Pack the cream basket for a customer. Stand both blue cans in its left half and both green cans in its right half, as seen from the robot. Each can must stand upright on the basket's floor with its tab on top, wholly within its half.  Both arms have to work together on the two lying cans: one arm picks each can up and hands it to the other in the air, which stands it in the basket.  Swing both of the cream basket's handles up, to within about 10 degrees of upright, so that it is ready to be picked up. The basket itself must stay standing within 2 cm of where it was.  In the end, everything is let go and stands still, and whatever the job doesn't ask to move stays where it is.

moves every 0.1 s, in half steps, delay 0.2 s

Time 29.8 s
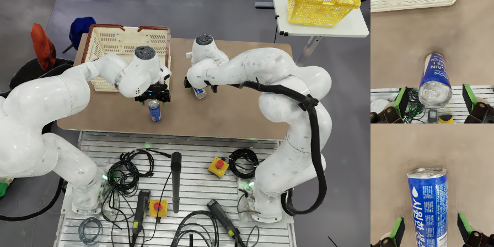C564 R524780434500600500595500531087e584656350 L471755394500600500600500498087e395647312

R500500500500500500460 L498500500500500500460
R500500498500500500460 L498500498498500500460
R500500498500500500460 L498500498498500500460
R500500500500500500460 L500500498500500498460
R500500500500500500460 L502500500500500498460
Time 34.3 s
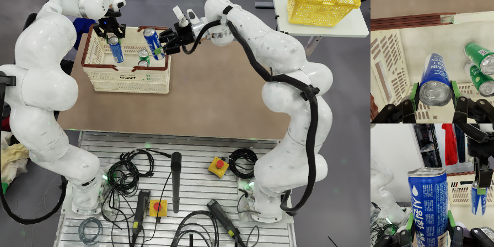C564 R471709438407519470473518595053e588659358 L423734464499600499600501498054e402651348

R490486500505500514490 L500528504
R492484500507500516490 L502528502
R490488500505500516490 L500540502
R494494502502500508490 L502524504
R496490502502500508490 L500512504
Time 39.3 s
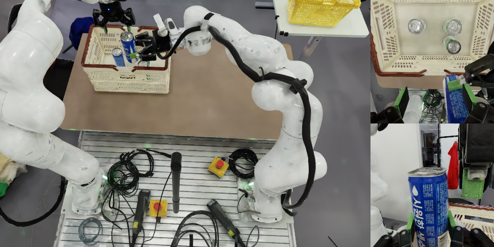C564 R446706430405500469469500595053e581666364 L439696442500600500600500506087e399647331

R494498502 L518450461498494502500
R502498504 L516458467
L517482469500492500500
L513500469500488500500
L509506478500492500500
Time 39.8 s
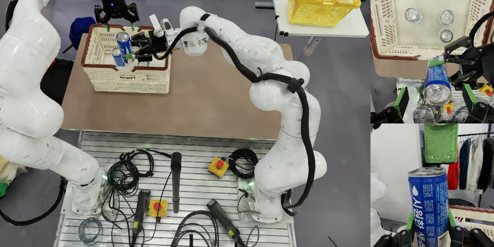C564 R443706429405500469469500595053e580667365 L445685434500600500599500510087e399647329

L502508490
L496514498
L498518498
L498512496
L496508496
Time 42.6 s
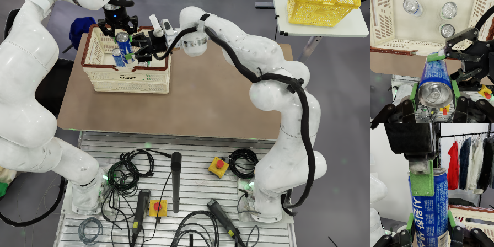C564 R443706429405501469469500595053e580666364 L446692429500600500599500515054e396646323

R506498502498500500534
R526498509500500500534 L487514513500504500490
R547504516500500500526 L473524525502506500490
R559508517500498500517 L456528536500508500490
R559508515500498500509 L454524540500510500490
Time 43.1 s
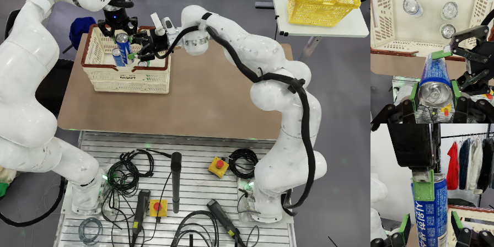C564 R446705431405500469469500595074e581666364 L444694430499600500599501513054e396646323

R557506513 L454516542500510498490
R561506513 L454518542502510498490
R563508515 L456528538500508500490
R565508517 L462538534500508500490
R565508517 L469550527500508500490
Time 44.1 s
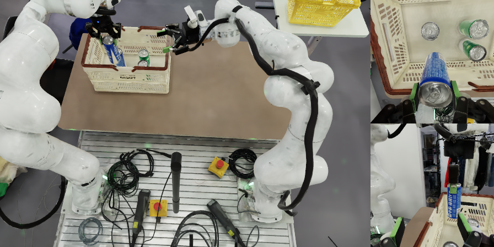C564 R478705441405500469469500595087e592662363 L424716446500600500600500499054e396647330

R565508517 L492564506
R563506517 L494562504
R561504517 L498564506
R559504515 L500564506
R534506508 L500536504
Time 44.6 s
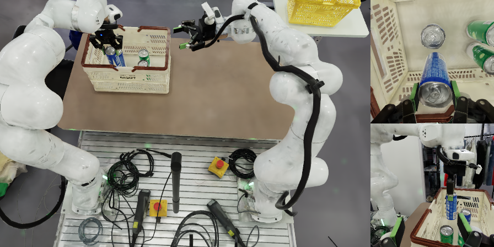C564 R495705447405500469469500595087e597662363 L422734448499600499600501498054e397647332

R528506509 L500528502
R526508509 L500526500
R537506512 L500540500
R524506507 L500524504
R514506503 L500512504
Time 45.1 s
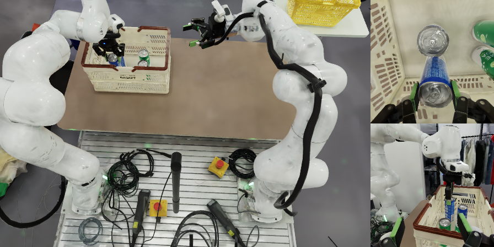C564 R505705450405500469469500595087e600662364 L422746448499600500600501498054e398647335

R512506503 L500510502
R518506507 L502518500
R518506505 L502516502
R512506503 L502510502
R512506503 L502508502
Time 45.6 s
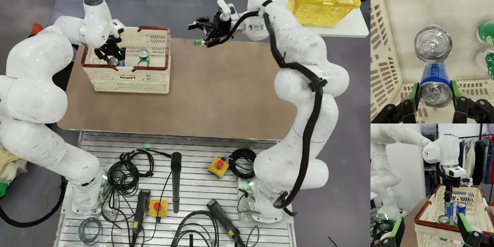C564 R510705451405500469469500595087e602663364 L422751448499600500600501498054e398648337

R512506503 L502512502
R512506503 L500512504
R506506502 L500504504
R502506502
R500506500
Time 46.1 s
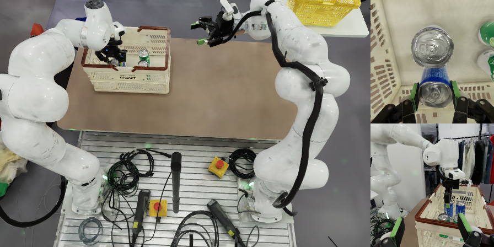C564 R513705452405500469469500595087e603663365 L422754448499600500600501498054e399648338

R500506500
R500506500
R500506500
R500504500
hold
hold
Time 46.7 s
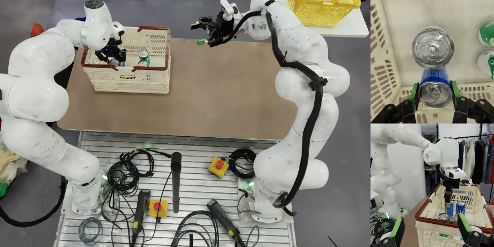C564 R513705452405500469469501595087e603663365 L422754448500600500600500498054e399648338

hold
L500494498500502500520
L500490498500502500520
L500472498500500500520
L500458498500498500513
L496436498500498500505
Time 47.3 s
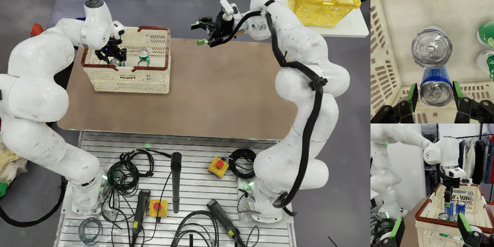C564 R513706452405500468468500595087e603663365 L422753449500600500600500497065e399648337

L492424498498500498500
L472416501
L454418506498500496500
L442438509
L442454509
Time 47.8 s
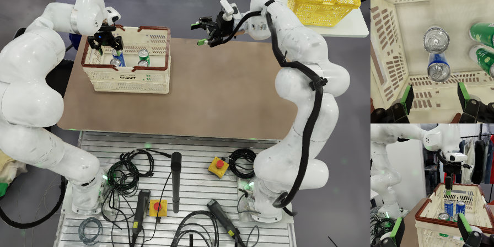C564 R513706452405500468468500595087e603663365 L419734449502600500600498497074e396647333

L442474511500500498500
L439480513
L434492511500500496500
L442498511
L466502508
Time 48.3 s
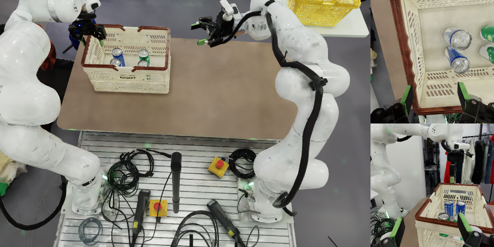C564 R513706452405500468468500595087e603663365 L403724453504600500600496497074e394647333

L476512505498500496500
L478520505
L470524505
L484514505
L500514500
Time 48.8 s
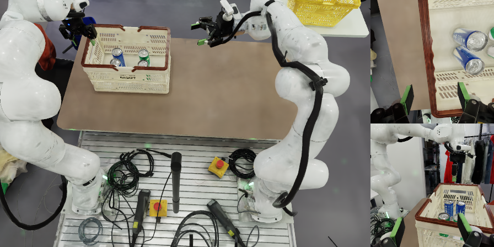C564 R513706452405500468468500595087e603663365 L393727454507600499600493498074e394648335

L500518498
L500520498
L500518500
L500516500
L500518500
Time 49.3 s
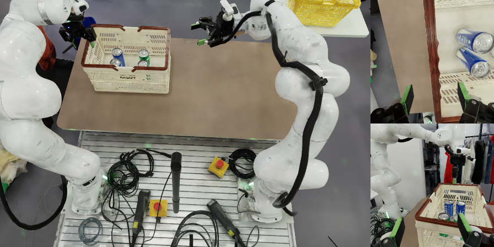C564 R513706452405500468468500595087e603663365 L393730455507600499600493497074e394648336

L498516500
L498508500
hold
hold
hold
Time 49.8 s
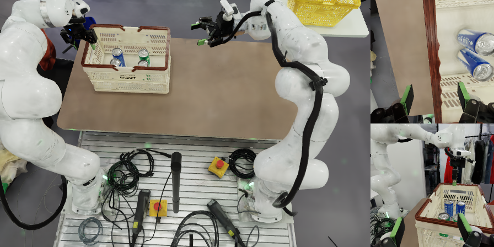C564 R513706452405500468468500595087e603663365 L393733455507600499600493497074e394648337

L502502502500500498460
L504504504500500498460
L502504504500500500460
L500502502500500500460
L500500500500500500460
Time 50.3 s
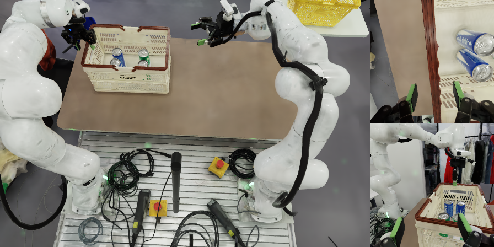C564 R513706452405500468468500595087e603663365 L393734455508600499600492497057e394648337

L500500500500500500460
L500502500500500500466
L500502500500500500475
L504480500500500502485
L508460500500500502486
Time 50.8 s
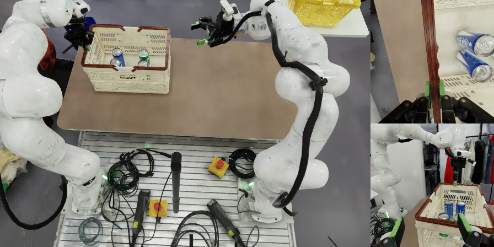C564 R513706452405500469469500595087e603663365 L393734455508600499600492497015e394648337

L518432499500500502485
L526420499502500500485
L536424498
L542430498
L552434498498498502490
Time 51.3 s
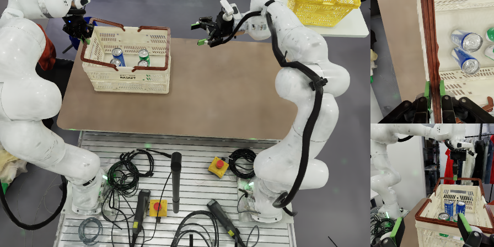C564 R513706452405500469469500595087e603663365 L397721455507600500600493497016e394648336

L558438497
L560448497
L560458499500500502490
L562466499
L564472499
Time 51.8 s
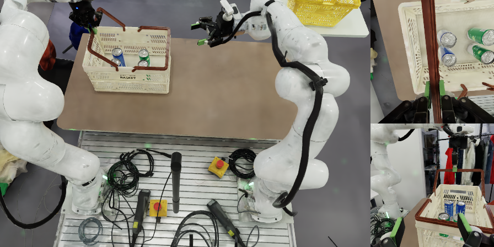C564 R513706452405500469469500595087e603663365 L410706455505600500600495497016e396648336

L538486500
L532492501
L536494500
L544492500
L526496501
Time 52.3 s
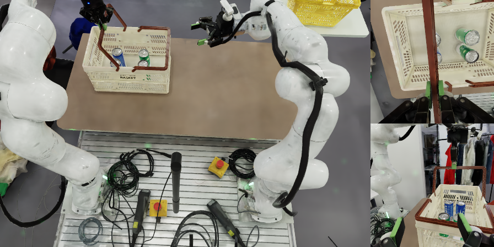C564 R513706452405500469469500595087e603663365 L422701454505600500600495497013e398648338

L514500499498498502490
L516500499
L522500501
L518502501
L512502499
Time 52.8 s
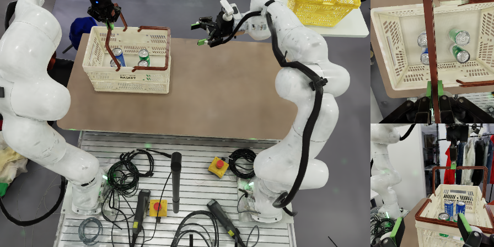C564 R513706452405500469469500595087e603663365 L429700454504600500600496497011e400648339

L512502499
L514502501
L512502499
L510502500
L504500500
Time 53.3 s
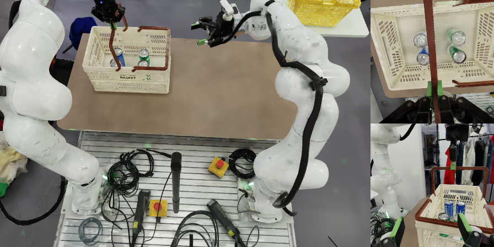C564 R513706452405500469469500595087e603663365 L432700454504600500600496497010e401648340

L502500500
hold
L502498500500500502531
L502496500500500502531
L502470500500500502529
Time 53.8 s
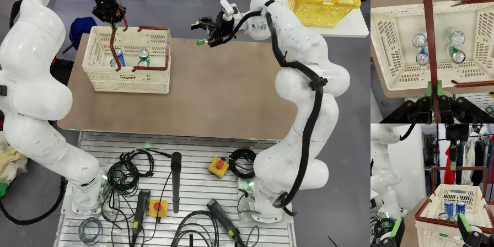C564 R513706452405500469469500595087e603663365 L433700454504600500600496497010e401649340

L500444500500500500520
L524450499500500504511
L552478498
L570514501500500506500
L562522501500500506500
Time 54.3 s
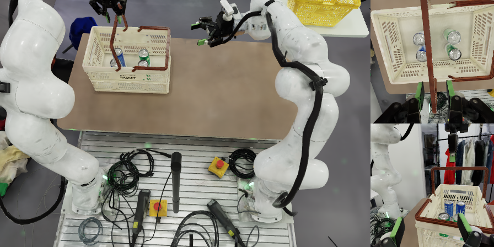C564 R513706452405500469469500595087e603663365 L436691454502600500600498497040e403649342

L554526499
L558530497
L558536499500500504500
L556536499
L556536499
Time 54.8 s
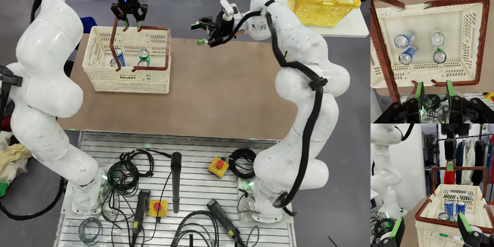C564 R513706452405500469469500595087e603663365 L454698453499600499600501497040e408651346

L554536499502500502500
L552540500
L554544499502500504500
L552546500
L550544500500500504500
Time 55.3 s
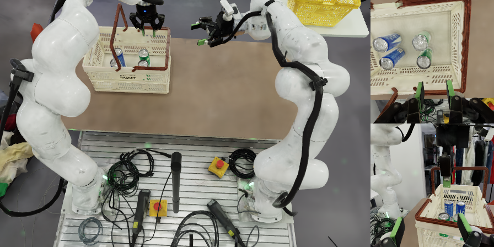C564 R513706452405500469469500595087e603663365 L469708453497600500600503497040e413653349

L546544500
L546548502500500504500
L526528501
L518526501
L514526501502500502500
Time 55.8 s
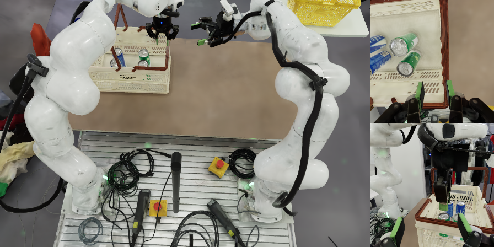C564 R513706452405500469469500595087e603663365 L481721452494600499600506497040e418656353

L520538499
L516524501
L502514502
L496514502
L498522500
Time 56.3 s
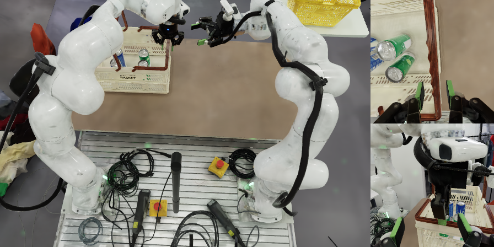C564 R513706452405500469469500595087e603663365 L486728452493600500600507497040e421657355

L500518502500500502500
L498512500
L500514500
L500514500
L500514502
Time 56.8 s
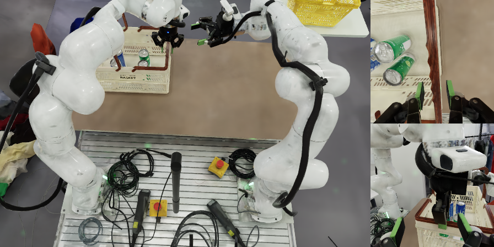C564 R513706452405500469469500595087e603663365 L485732452492600499600508497040e421658355

L500508502
hold
hold
hold
hold
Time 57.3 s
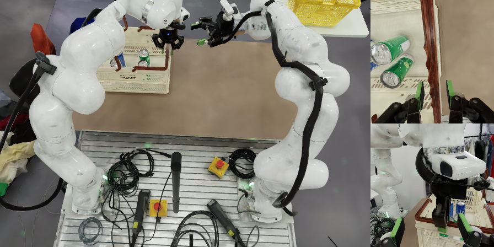C564 R513706452405500469469500595087e603663365 L486734452492600499600508497040e421658355

hold
L498498500502500500460
L498498500502498500460
L500500498500498500463
L500500500500500500473
L496480500500500500482
L492458500500500500486
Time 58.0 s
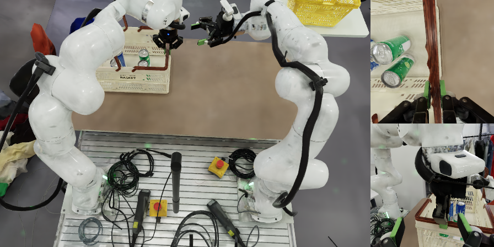C564 R513706452405500469469500595087e603663365 L485734452492600500600508497016e421657355

L480430501500500500486
L472420501500500498485
L462426502
L458432502
L448436502
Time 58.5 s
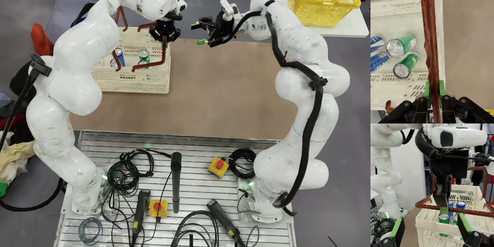C564 R513706452405500469469500595087e603663365 L482721452493600500600507497016e419656353

L440438501500500500490
L436448501
L436458501500500498490
L438470501
L436476501
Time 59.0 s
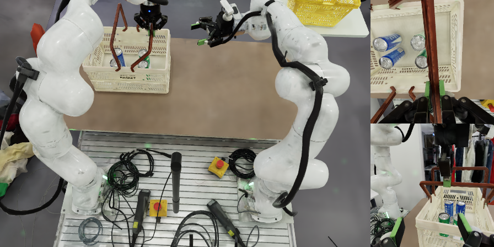C564 R513706452405500469469500595087e603663365 L468706453494600501600506497015e414653350

L460488500
L466494500498500500486
L466496502498500498487
L456496500500500498487
L472500501
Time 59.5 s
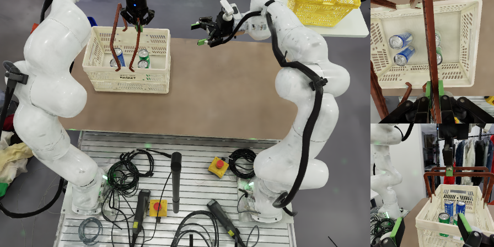C564 R513706452405500469469500595087e603663365 L457700453495600500600505497013e409651347

L486502501
L486504501
L480504501
L480504501
L484504501
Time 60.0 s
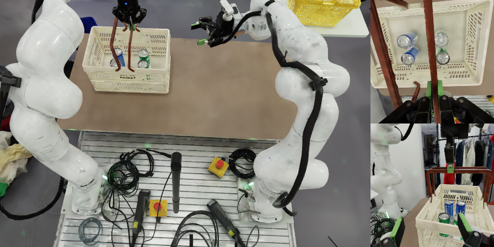C564 R513706452405500469469500595087e603663365 L450699453496600500600504497011e407650345

L486504501
L486504501
L488504501
L490504500
L494504500
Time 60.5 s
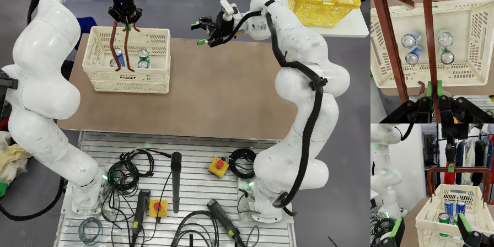C564 R513706452405500469469500595087e603663365 L446699453496600500600504497010e406650344

L498504500
L498504500
hold
hold
hold
hold
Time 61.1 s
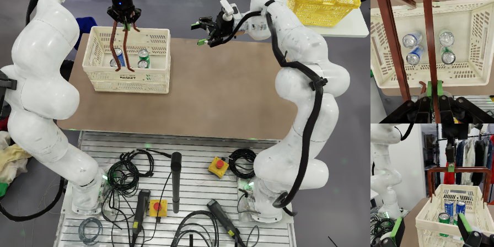C564 R513706452405500469469500595087e603663365 L446700453496600501600504497009e405650343

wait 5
L500502500498500500521
L500500500498500500521
L500480500498500500520
L504452500502500498511
L504424498
L502418498
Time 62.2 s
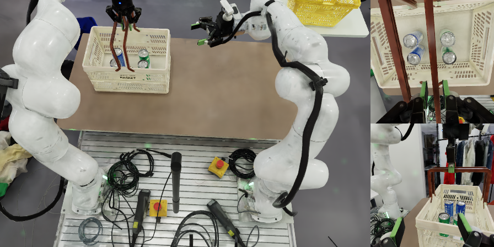C564 R513706452405500469469500595087e603663365 L445698454496600500600504497029e406650345

L504448502
L504482500
L504502500
L502496500
L502492498
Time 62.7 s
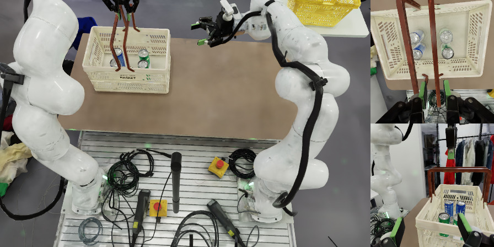C564 R513706452405500469469500595087e603663365 L445687453496600500600504497031e407651347

L502494498
L502496500
hold
hold
hold
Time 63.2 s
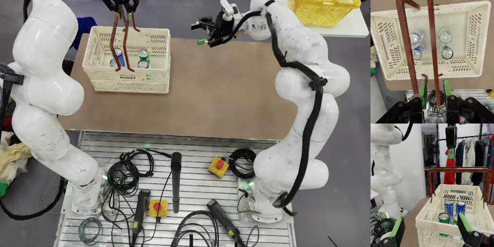C564 R513706452405500469469500595087e603663365 L445686453497600500600503497031e407651347

hold
hold
hold
hold
hold
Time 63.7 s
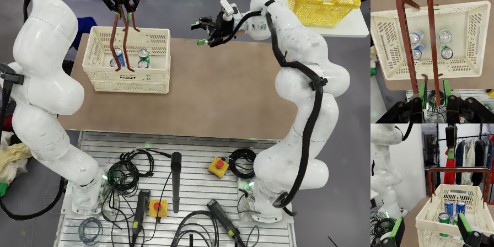C564 R513706452405500469469500595087e603663365 L445686453497600500600503497031e407651347

hold
hold
hold
hold
hold
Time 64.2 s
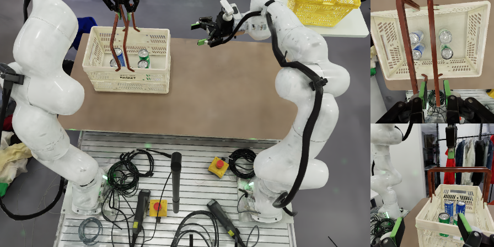C564 R513706452405500469469500595087e603663365 L445686453497600500600503497031e407651347

hold
hold
hold
hold
hold
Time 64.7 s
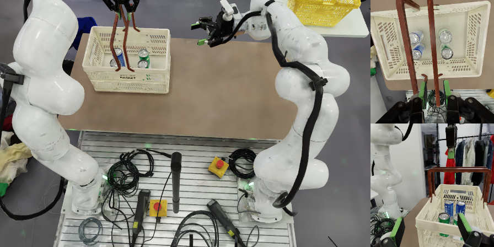C564 R513706452405500469469500595087e603663365 L445686453497600500600503497031e407651347

done
